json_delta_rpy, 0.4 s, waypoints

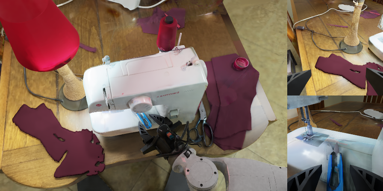R 330 -48 103, 84 42 -36, 45 -89 0, 41. L 259 412 274, 75 -33 -57, -39 -92 1, 90. Camera 106 3 796, 42 -8 -91, -18 -98 0

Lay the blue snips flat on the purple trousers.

{"right": {"position": {"x": 4.0, "y": 2.6, "z": -6.4}, "rotation": {"roll": -0.2, "pitch": -0.1, "yaw": -0.3}, "grip": 0.39}}
